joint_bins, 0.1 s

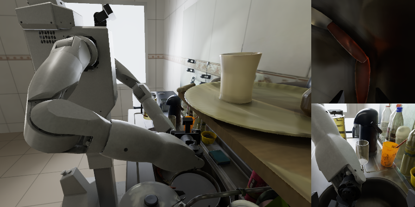R joints -14 -71 41 87 -65 25 70, 482 -330 400, 13 99 -9, 99 -13 0, 89. L joints 47 0 -96 -52 -1 38 64, 411 -166 61, -30 0 -95, -92 26 29, 32. Camera 260 -955 784, 13 93 -34, 99 -14 0

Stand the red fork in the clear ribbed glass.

128 128 128 128 128 128 128 255 127 128 128 129 128 128 128 95
